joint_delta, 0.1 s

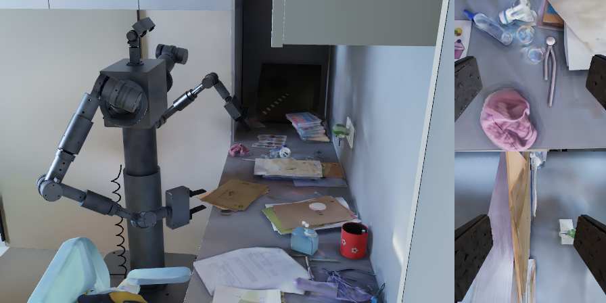R joints 68 -93 -116 -90 -22 -35 -64, 228 -113 20, 67 74 -3, 2 2 100, 62. L joints 93 112 -86 -137 7 93 -11, 377 433 163, 59 -1 -81, -2 -100 0, 78. Camera 516 -1836 860, -10 93 -34, 99 11 0

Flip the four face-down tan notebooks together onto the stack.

R517479504524499491489489 L493498498501498506498500
